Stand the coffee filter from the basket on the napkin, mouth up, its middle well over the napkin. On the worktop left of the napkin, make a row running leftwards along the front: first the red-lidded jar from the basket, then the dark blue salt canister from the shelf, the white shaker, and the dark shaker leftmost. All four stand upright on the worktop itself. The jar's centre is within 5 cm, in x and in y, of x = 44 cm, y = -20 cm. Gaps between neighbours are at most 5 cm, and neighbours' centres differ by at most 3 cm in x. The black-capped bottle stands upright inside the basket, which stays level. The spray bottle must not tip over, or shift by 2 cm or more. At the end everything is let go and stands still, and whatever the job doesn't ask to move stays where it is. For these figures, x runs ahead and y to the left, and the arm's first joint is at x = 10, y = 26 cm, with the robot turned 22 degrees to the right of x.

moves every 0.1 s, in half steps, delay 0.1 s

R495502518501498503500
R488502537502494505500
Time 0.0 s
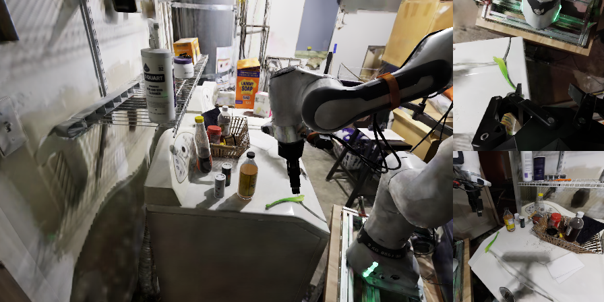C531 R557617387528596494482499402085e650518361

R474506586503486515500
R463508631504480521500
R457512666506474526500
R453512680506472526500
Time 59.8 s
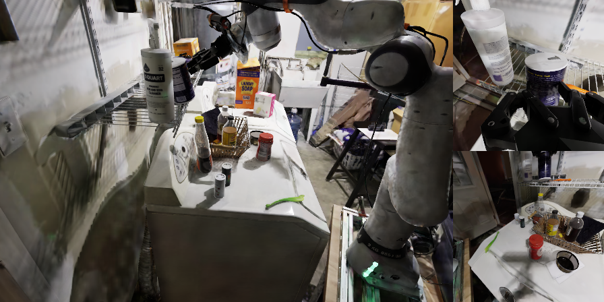C531 R465551458419551469463498593055e600523391

R493500505
R493500505
R493500505
R493500505
R494500503
R495500504
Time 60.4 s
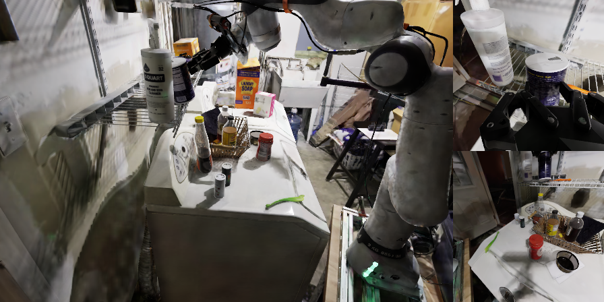C531 R465551458419550469463499593057e600523391

R496500503
R496500503
R496500503
hold
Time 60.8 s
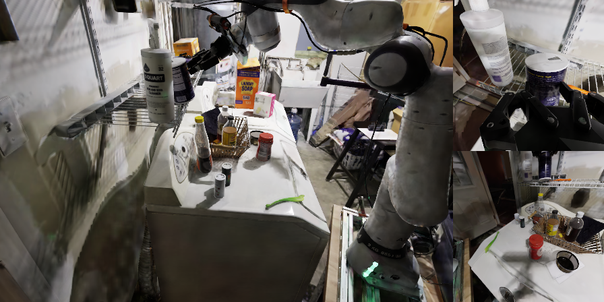C531 R465551459419550469463499593057e600523391

hold
hold
hold
hold
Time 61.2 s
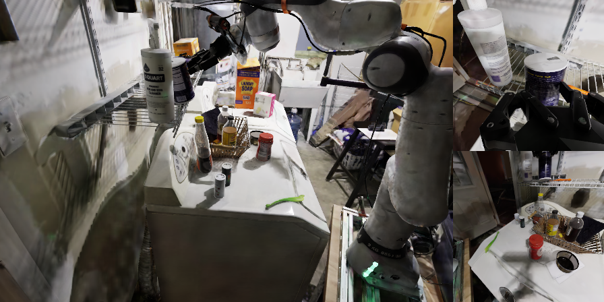C531 R464551459419550469463498593057e599523391

hold
R500498500
R501498503
R499500506
R495502509
R494504506497500501509
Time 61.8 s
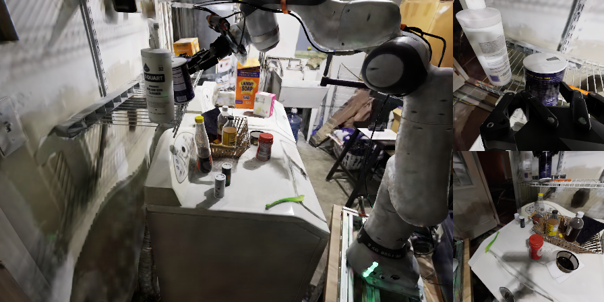C531 R464551460419550470464498593057e599524391

R494506503497500501509
R496508500497498501511
R496508500
R494510499500498500508
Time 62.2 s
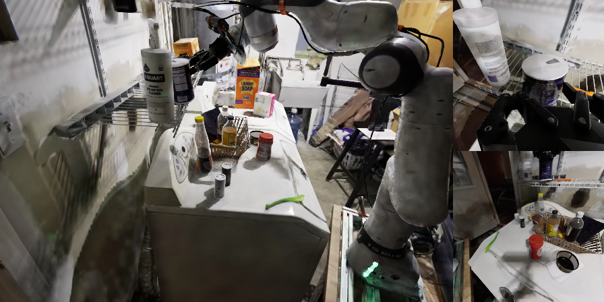C531 R463552461419549470464499593069e598524392

R492508498
R493510496500498500508
R493512496
R491512495500498500506
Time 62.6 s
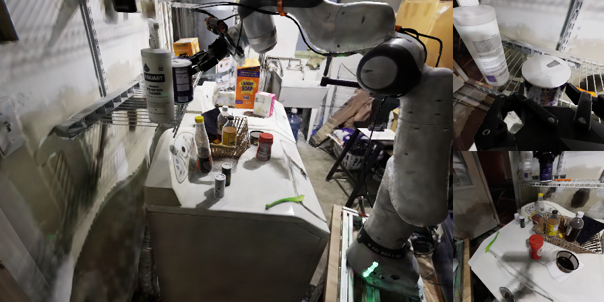C531 R462553461419550469464499593078e597525392

R491508495
R491506495
R492502498
R496502500
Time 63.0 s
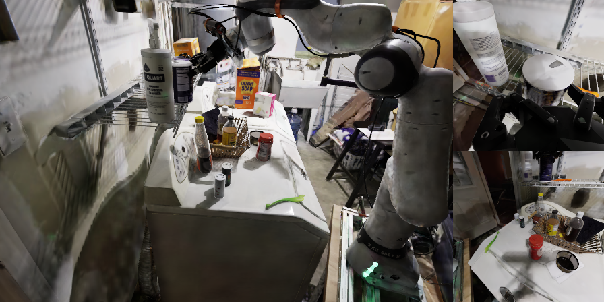C531 R461555461419550469464499593082e596525393

hold
hold
hold
hold
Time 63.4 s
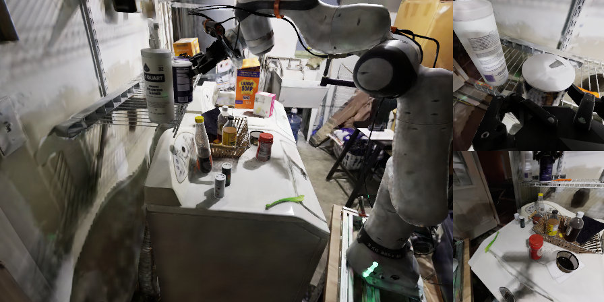C531 R461555461419550469464499593082e595525393

hold
hold
hold
hold
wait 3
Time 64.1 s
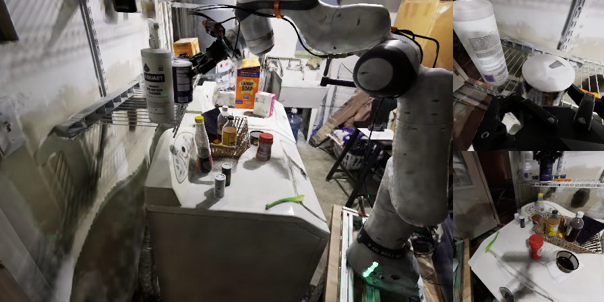C531 R461555461419550469463499593082e595525393

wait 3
R498500499
R495502497
R493502496
R491504495
R492504498
R492504498
R494504499
R494504499
R494504499
R494504499
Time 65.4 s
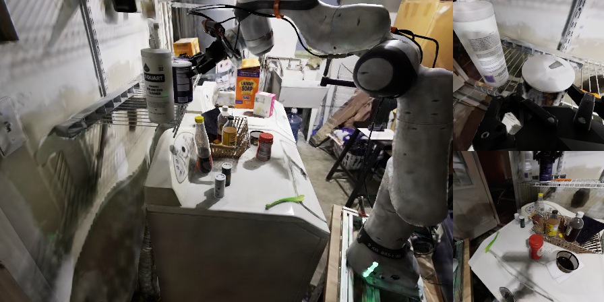C531 R460555460419549469463499593082e595525393

R494506499500500500460
R494506499500500500460
R497506498500500500460
R497506498501500498460
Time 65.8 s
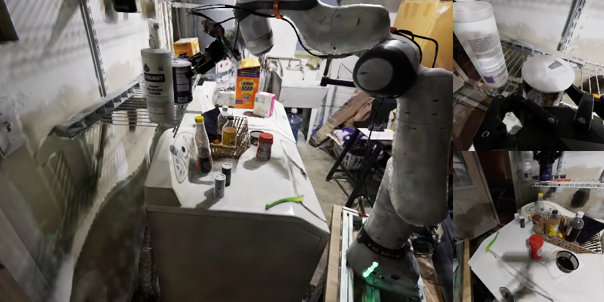C531 R460555460419549469464499593080e595526393

R497506498501500498460
R497506498
R498506499
R497506501
R497506501
R499506502
R499506502
R501506503
R501506503
R501506503
R501506503
R501506503
R501506503
R501506503
R501506503
R501496503
R501484503
R502468501
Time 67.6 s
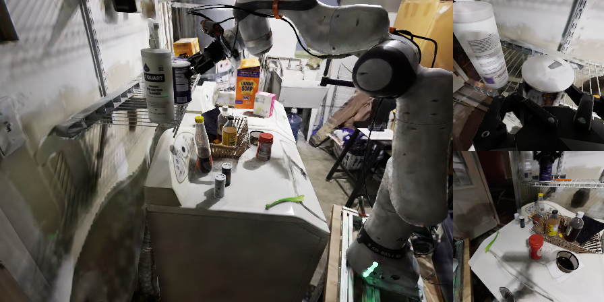C531 R459555460419549469463499593080e595526393

R503452502
R505448503
R507442504
R510442503
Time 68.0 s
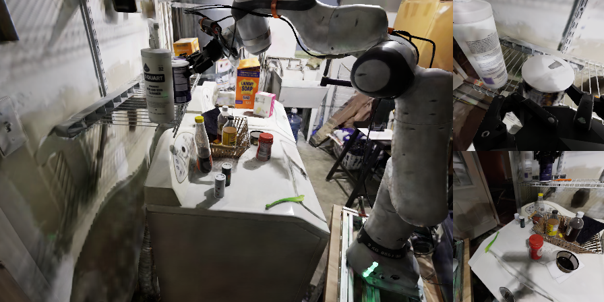C531 R458555460420551469463498593080e594526393

R511444501495502504490
R513446498495500504490
R514446496495500504490
R514446496495500504490
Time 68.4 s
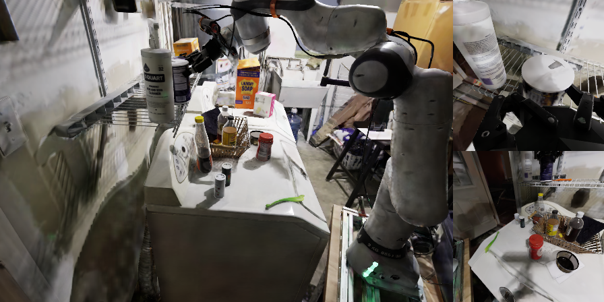C531 R458554461420552470464498593080e593527394

R514446496495500504490
R514452496495500504490
R513464493
R511480492
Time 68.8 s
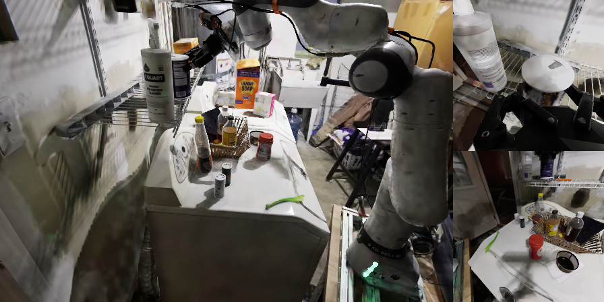C531 R458549461419551470464498593080e594526394

R507492495
R504500497
R503506499
R501506498
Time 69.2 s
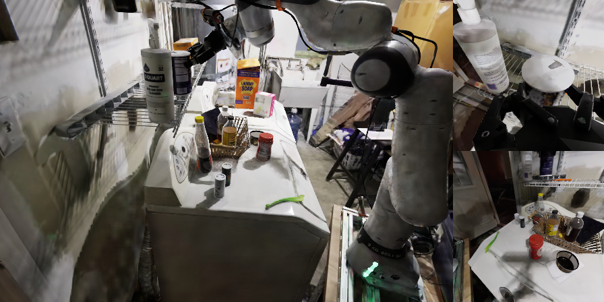C531 R459547460419550469464498593080e595526393

R501504498
hold
hold
hold
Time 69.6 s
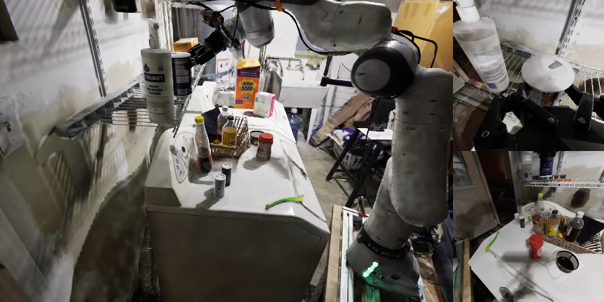C531 R459548461419550469464499593080e595526393

hold
hold
hold
hold
hold
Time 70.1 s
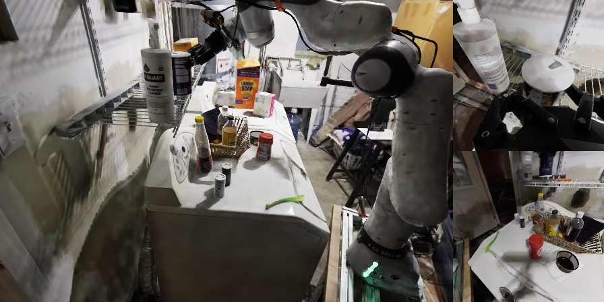C531 R459548460419550469464500593080e595526393

hold
hold
hold
hold
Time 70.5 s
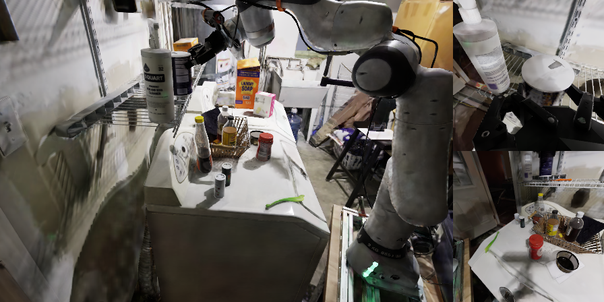C531 R460547460419549469464499593080e595526393

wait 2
R517500503
R536498502
R586502502
R631504500500502500490
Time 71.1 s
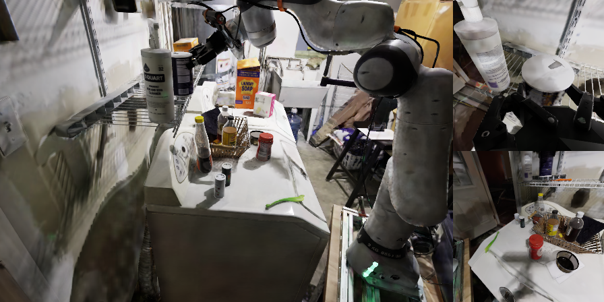C531 R462548460419549469464499593080e597525392

R667522498501508498490
R688538491499514497490
R695556484500518496490
R696566478500520496490
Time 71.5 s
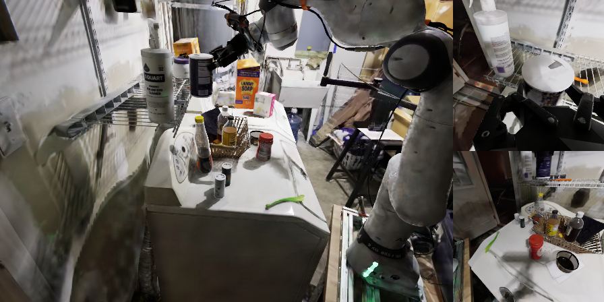C531 R482549463417548473468499595080e611519387

R694572474501522494490
R693570476502522497490
R691568479502522497490
R690564481502522497490
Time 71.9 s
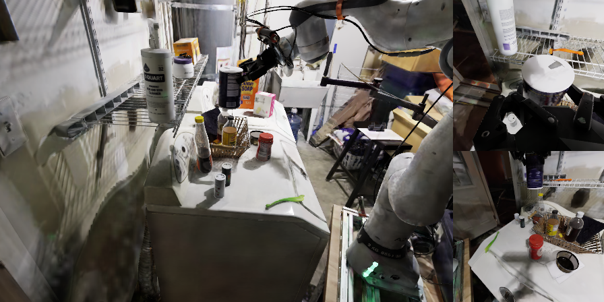C531 R508559462415549482479499598080e632516376

R681576485502522497490
R670588488501524498490
R641614490503524499490
R617634492503524499490
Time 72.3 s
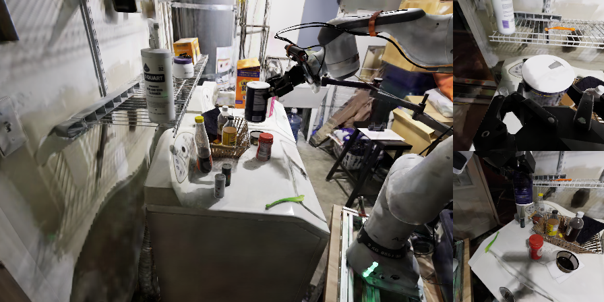C531 R533572461414550493492499600080e648518364

R581652495502524501490
R552658497501524503490
R532658504500522504490
R520658509500520504490
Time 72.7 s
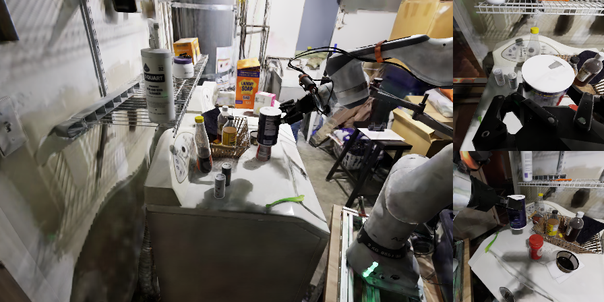C531 R546597459414550504504499600080e654520360

R512640516501518503490
R507626525502516501490
R502600529502510501490
R497580533
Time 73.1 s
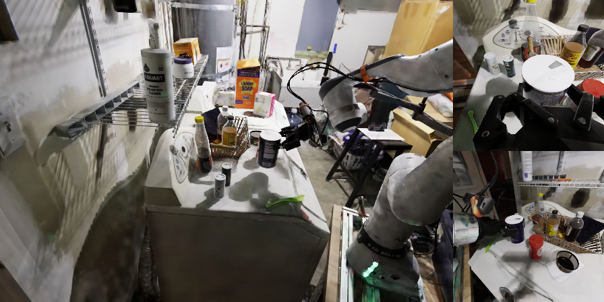C531 R549621456414549512514500599080e651518368

R496554536
R491530536
R487506539
R488494537
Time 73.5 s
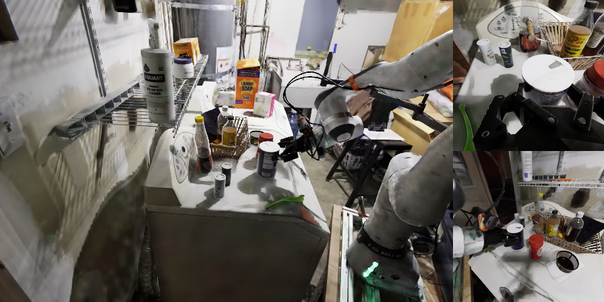C531 R550632456415550514516500599080e644517374

R490494534
R491494532
R493494533
R494494531
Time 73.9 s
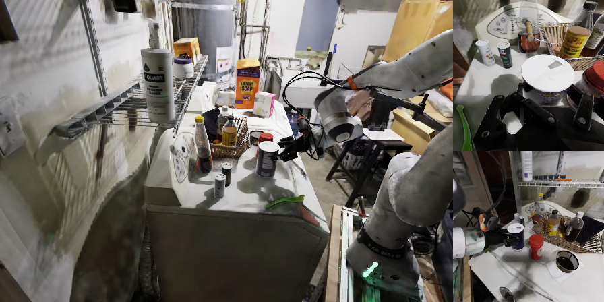C531 R549632456414550514516499599080e643517375

R493496528502498501514
R494496522502498501505
R496496511502498501505
hold
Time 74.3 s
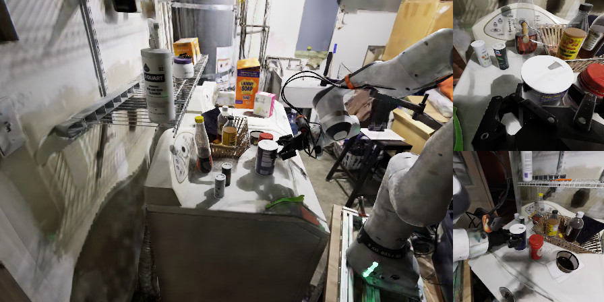C531 R548631460414549514515499599085e640516378

R505504496
R506506494
R507506492
R507506492
R507506492
R506506494
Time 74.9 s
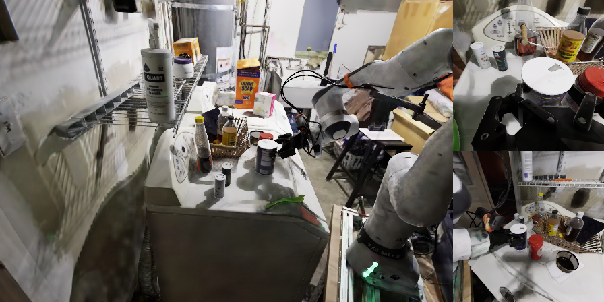C531 R548631461413548514515498599085e640516378

R505504496
R504502497
R504502497
R504502497
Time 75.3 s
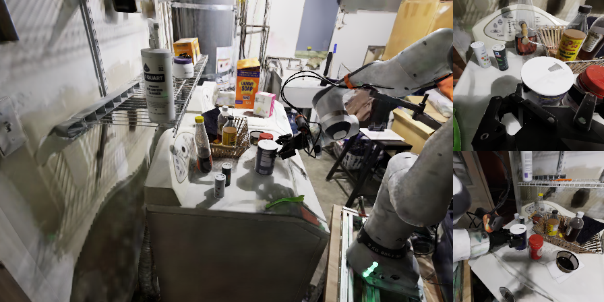C531 R548631460414548514515498599085e640516378

R504500497
hold
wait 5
R511490497
R524484495
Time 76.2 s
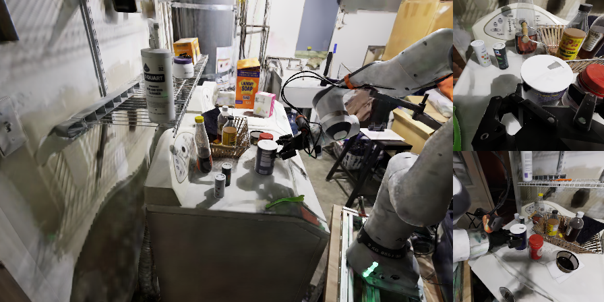C531 R549631460414549514515498599085e641516378

R549470491
R567456487
R567418476505496491500
R556384465515490481500
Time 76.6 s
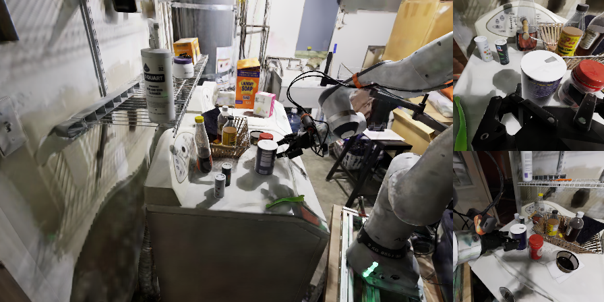C531 R556629460415551513513496599085e647518372

R494394446526472466500
R436418430533460459500
R388468414532444447500
R366510408528432438500
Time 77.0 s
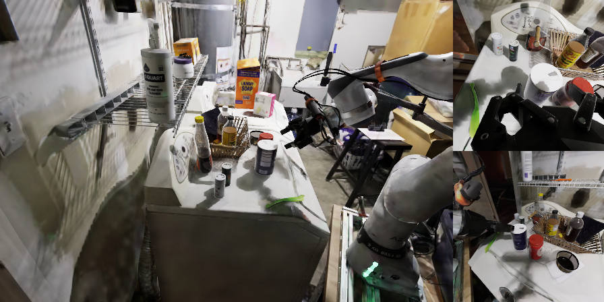C531 R556614453423563508494481598085e656521356

R352536412527428432491
R340542417522426432491
R331548416519426433491
R326550418518426432500
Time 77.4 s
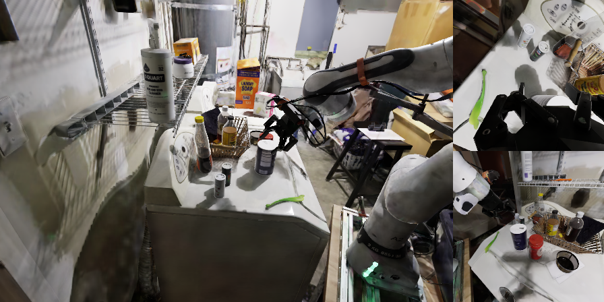C531 R538615438446584499452470582075e646518357

R326550418517426434495
R328548419515428433500
R345544429511438440500
R361542440509448448500
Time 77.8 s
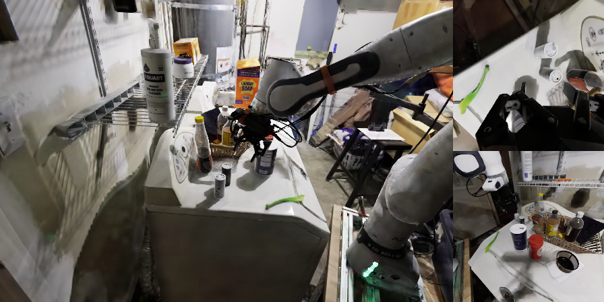C531 R516619425478597499417482552070e627515367

R394536456504464461500
R419532468499476469500
R450526479496488479500
R469520482494494485500
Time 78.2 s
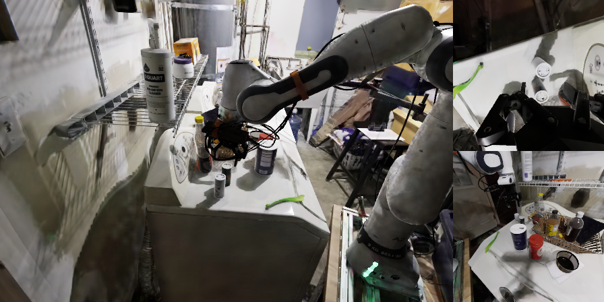C531 R502622420495600503406494533070e612517375

R482518483492498489500
R488516480493500492500
R489516478493500492500
R490516476493500492500
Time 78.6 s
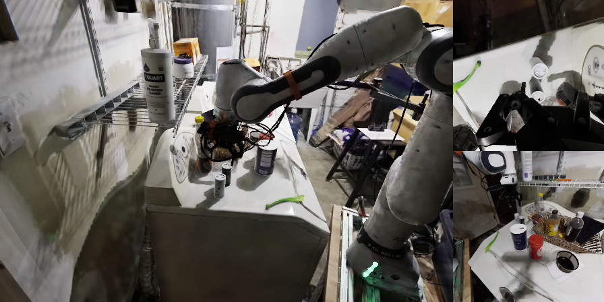C531 R500622421497600503405496532070e608518377

R488516480495500493500
R490512485496502495500
R492508493
hold
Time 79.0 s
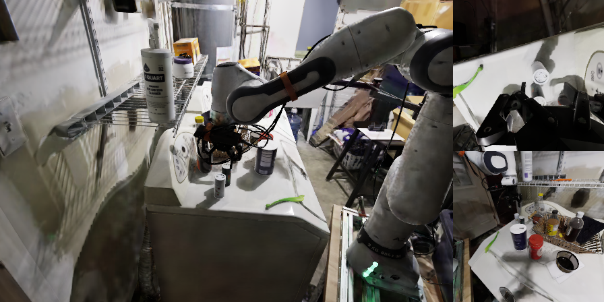C531 R499624418500600501405500532070e606518378

hold
R504496500
R504496500
R504496500
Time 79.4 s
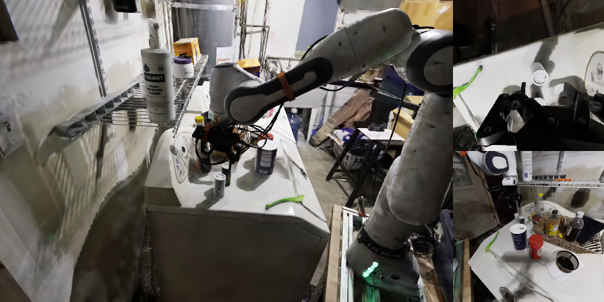C531 R499624418500600500405500532070e605519379

R504496500
R504496500
R504496500
R504496500
R504498500
R505500498
R504502500
R504502500
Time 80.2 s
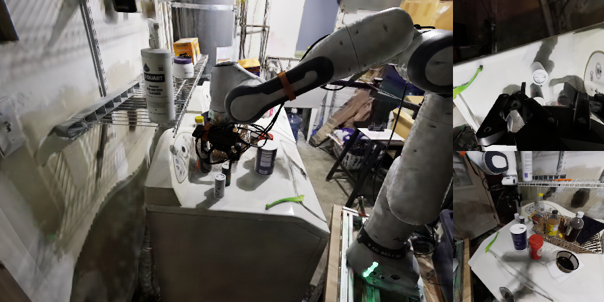C531 R499624418500600500405500532070e606518379

R504504500
R504518500
R503532499
R500558500
R494580503
R488592505
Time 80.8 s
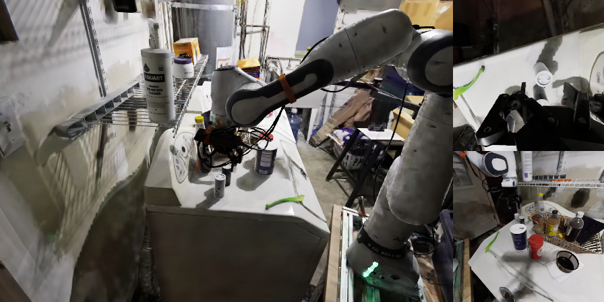C531 R501627417502600500405502532070e605519379

R486596508
R483578509
R483558509
R482534508
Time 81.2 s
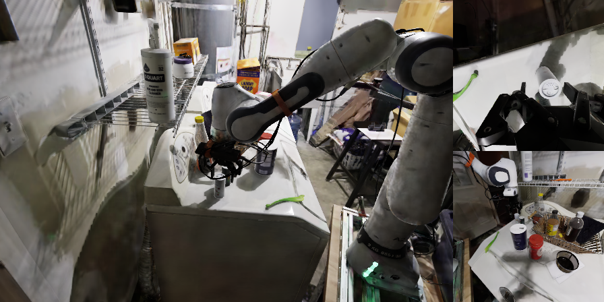C531 R501639417502600499406502533070e602520382

R482518508
R484510507
R484508507
R484508507504498505460
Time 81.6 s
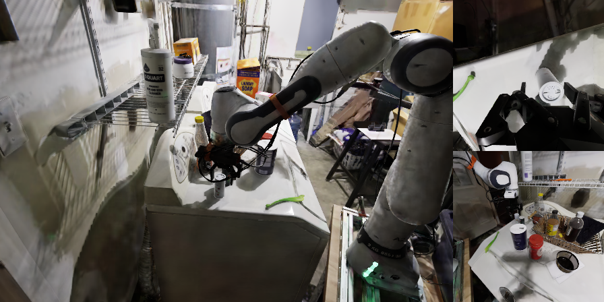C531 R501641417502600499406502533070e600521383

R488510505503498502460
R492510502502498501460
R495508502500500500460
R496486500500500500460
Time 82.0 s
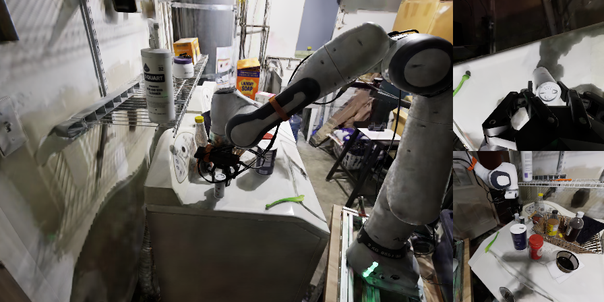C531 R500642418500600500405500532045e600521383

R497464501500500500460
R497434501500500500460
R499404502500500500460
R504402497
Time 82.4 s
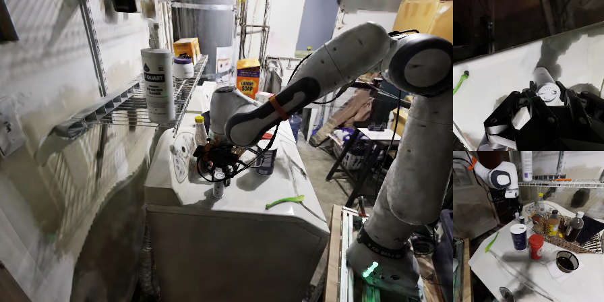C531 R498640419499600501405499532042e600521382

R507412495
R509440492
R510462490495500497490
R510478490493500496490
